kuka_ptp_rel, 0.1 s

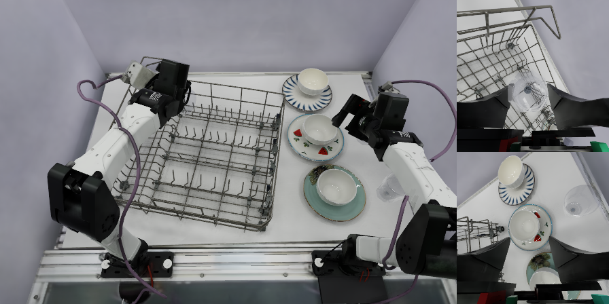R joints -8 76 54 -14 -3 22, 384 -333 170, 80 -6 -59, -30 -90 -32, 88. L joints -22 94 84 -33 -38 -70, 446 212 237, 76 35 -55, 64 -54 55, 72. Camera -111 44 856, 50 0 -87, -1 -100 0

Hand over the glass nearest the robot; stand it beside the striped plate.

R: PTP_REL {A1 1.37, A2 -0.89, A3 -0.55, A4 0.59, A5 0.61, A6 2.22}
R: GRIP(88.4)
L: PTP_REL {A1 -0.13, A2 -0.61, A3 -0.92, A4 1.59, A5 1.19, A6 -0.30}
L: GRIP(48.0)
